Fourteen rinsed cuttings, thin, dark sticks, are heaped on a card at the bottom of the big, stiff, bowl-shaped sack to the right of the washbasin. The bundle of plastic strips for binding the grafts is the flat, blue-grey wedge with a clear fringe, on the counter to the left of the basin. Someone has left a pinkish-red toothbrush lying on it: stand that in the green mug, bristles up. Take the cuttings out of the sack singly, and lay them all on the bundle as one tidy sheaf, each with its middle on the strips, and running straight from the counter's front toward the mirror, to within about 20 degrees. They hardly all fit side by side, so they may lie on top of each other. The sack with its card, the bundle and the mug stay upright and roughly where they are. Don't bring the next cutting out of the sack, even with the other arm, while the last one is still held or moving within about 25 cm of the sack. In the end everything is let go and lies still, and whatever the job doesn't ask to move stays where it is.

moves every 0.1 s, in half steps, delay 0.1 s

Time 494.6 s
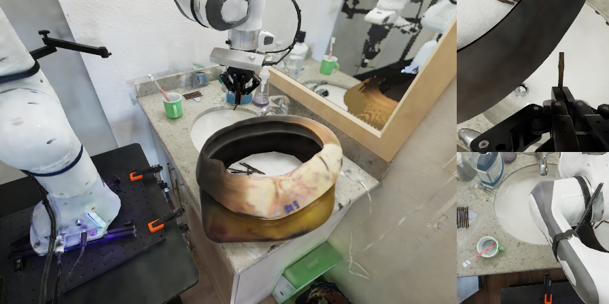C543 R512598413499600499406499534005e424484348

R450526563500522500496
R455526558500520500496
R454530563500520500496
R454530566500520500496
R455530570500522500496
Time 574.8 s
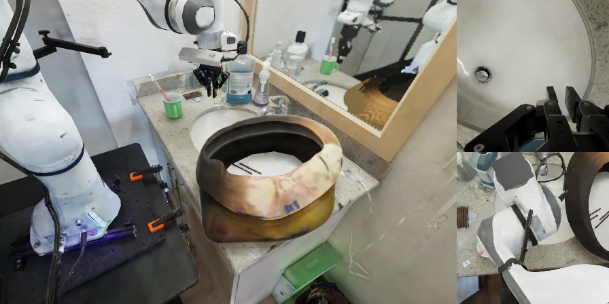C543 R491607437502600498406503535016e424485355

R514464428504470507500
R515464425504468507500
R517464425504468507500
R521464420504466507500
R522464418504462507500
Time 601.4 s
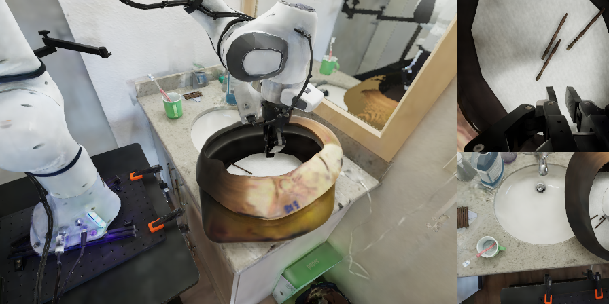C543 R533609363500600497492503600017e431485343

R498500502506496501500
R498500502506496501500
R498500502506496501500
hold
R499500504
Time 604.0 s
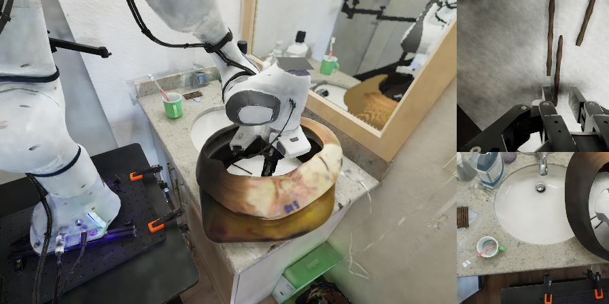C543 R536634360500600501537499593024e446492349

R500518500
R500518502
R498516502
R498516502
R498512502
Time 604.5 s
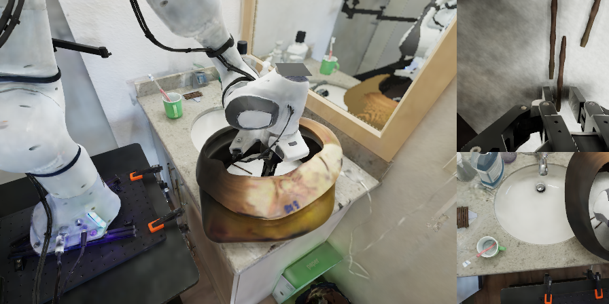C543 R535637359500600500537500593024e448493350

R498508502
R498506502
R500504502
R500504502
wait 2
R500502502500502500476
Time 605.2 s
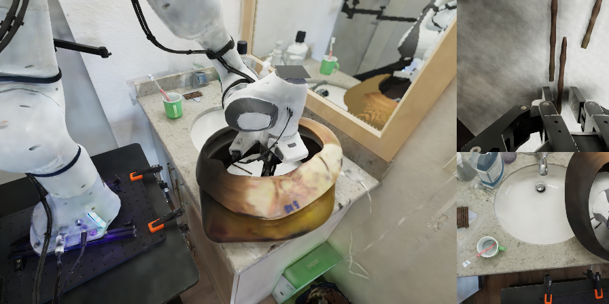C543 R535638359500600500538500592024e449494351

R500502502500502500476
R500502502500500500480
R498502502498500500489
hold
hold
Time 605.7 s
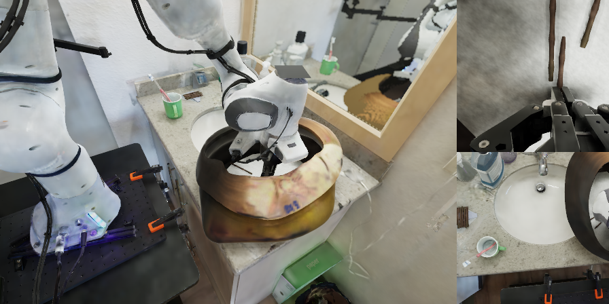C543 R535638360500600500539500592005e449494351

hold
hold
hold
hold
hold
R499474496
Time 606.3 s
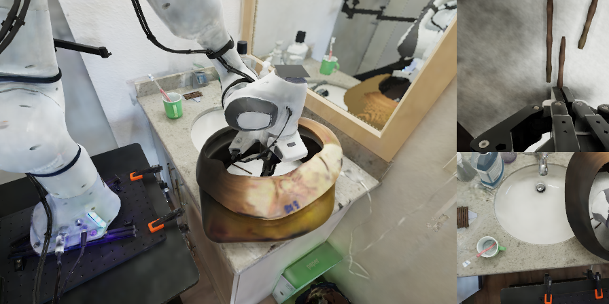C543 R535638360500600500539500592005e449494351

R499448494
R497414496500490500496
R496384499502482502496
R492376500502468502496
R486382501502456502496
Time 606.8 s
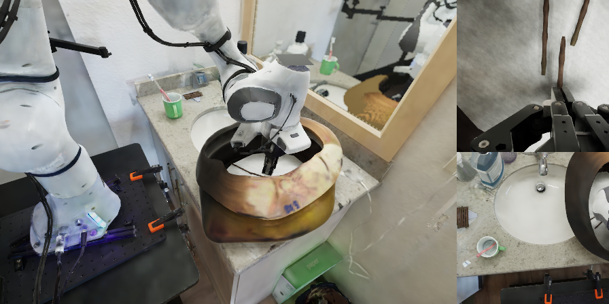C543 R536631362500600499535501594005e445492350

R482394500502446502496
R480406500502442502496
R480414500502442502496
R482416502502442502496
R485434499502458502496
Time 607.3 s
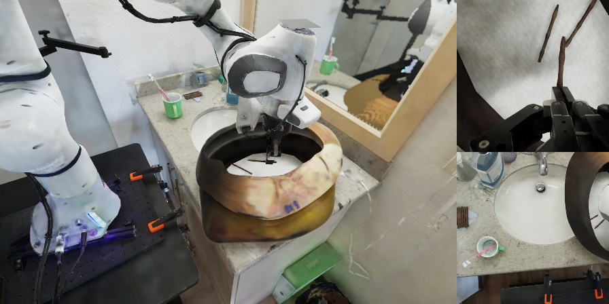C543 R535616364500600499505501600005e436487345

R487450497502472502496
R488466492500484502496
R490474492500488502496
R492476491500490500496
R492476491502492500496
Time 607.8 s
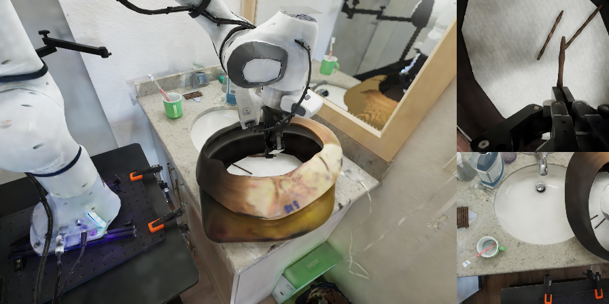C543 R534612364500600499493501600005e433486344

R494476491
R494482493
R494488493
R497498495
R495504497
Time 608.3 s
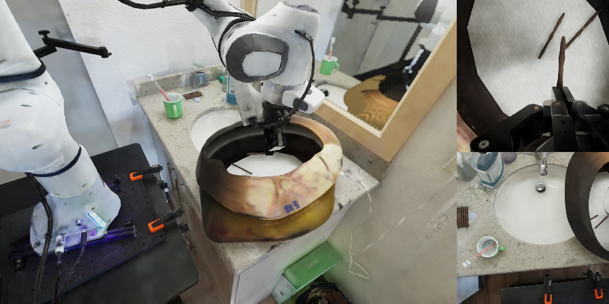C543 R534608363500600500490500599005e431485342

R496508499
R498506500
R500504502
R502502502
R504502501
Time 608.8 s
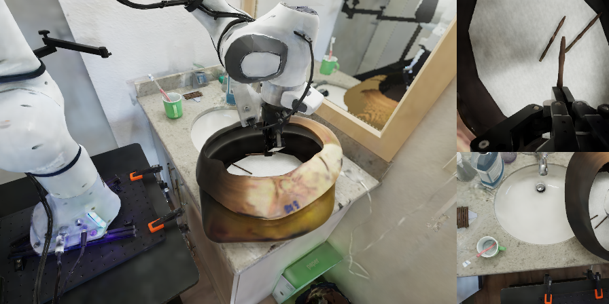C543 R533609363500600500490500599005e430485342

R504502501
R504500501
R504500501
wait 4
R493470516498498500496
R486440529498494500496
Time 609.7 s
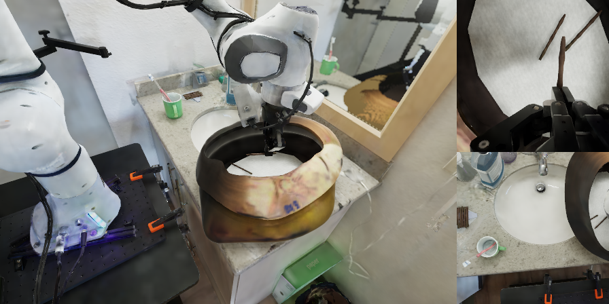C543 R533609363500600500489500599005e430485342

R472420555498492502496
R460410573500490502496
R452428585498492502496
R451450588498492502496
R456470572497496505496
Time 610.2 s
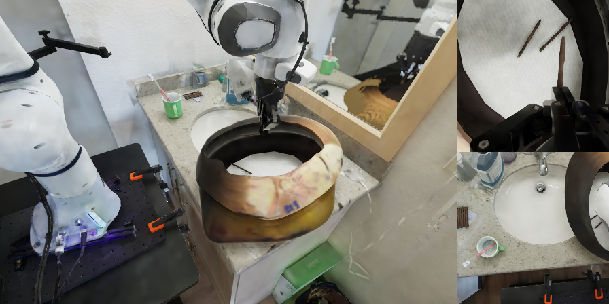C543 R529598375502600501482499598005e423484340

R455488570497496505496
R453496571497496505496
R458498564
R453502569499496504496
R452502573499496504496
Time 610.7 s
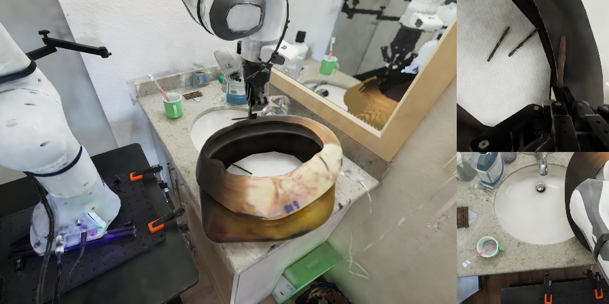C543 R522596389501600501477500597005e421483342

R456504566
R456506572498498502496
R454510577498498502496
R459510572
R460516575500498502496
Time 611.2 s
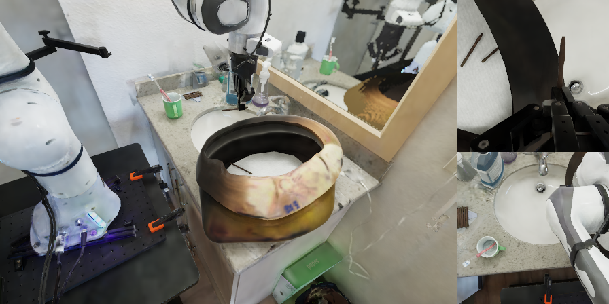C543 R514597402501600500473500596005e420483343

R461520579500498502496
R468522574501498504496
R465526579501498504496
R466528584501498504496
R472526581
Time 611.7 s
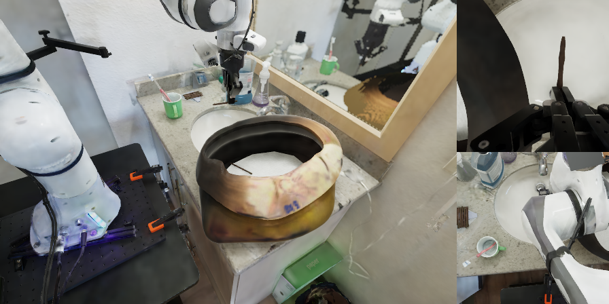C543 R506599415501600499469501595005e421483346

R469526586501500504496
R470526592501498504496
R468528594
R467530599501498504496
R467532601
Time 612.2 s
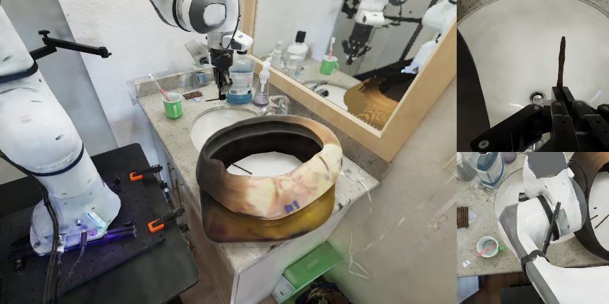C543 R499604428501600499465501594005e423485351

R468534602501498504496
R476528584
R476528584499498504496
R475528587
R471530596498498502496
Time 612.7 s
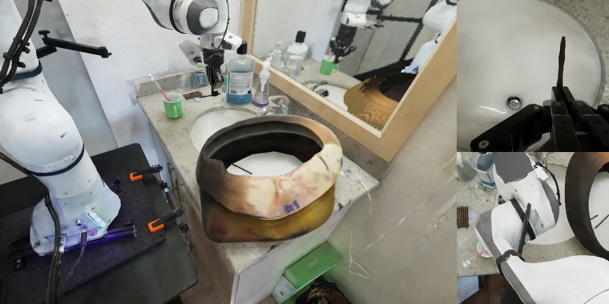C543 R492608442501600500462500592005e427487358

R478528582
R476530582498498502496
R476532584
R474534593498498500496
R479530580
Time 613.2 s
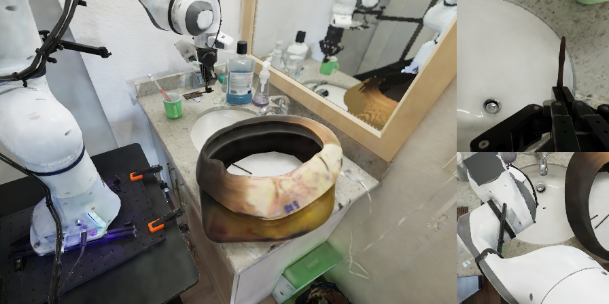C543 R485612455500600501459499591005e430490366

R476532584498498500496
R477534586498498500496
R472536593498496500496
R478532580
R476534584
